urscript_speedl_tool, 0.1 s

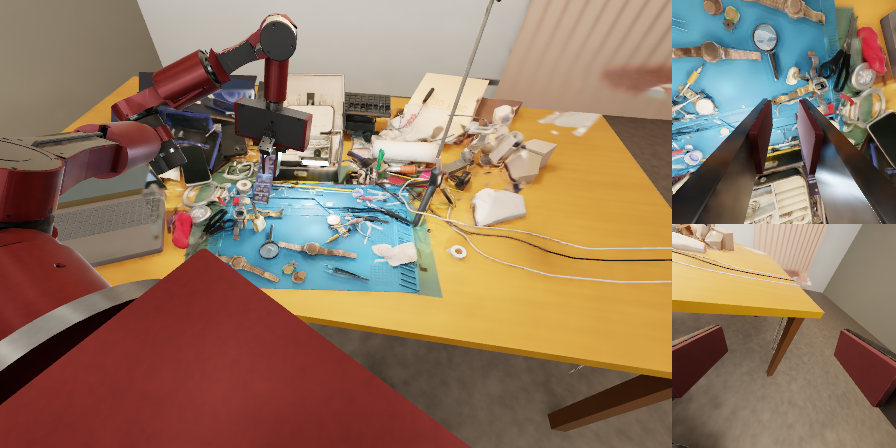R 576 567 3, 57 33 75, 82 -29 -49, 92. L -154 489 606, -17 97 -18, -96 -12 23, 20. Base. Head 37 49. Camera 656, 0 75 66, 100 0 0

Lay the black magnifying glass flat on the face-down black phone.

speedl(in_tool([0.000, 0.000, 0.000, 0.00, 0.00, 0.00]), a=5) # right
rq_move(1) # right
speedl(in_tool([0.051, -0.014, 0.027, 0.09, -0.14, -0.08]), a=5) # left
rq_move(86) # left
set_base([0.000, 0.000, 0.00])
set_head([0.00, 0.00])
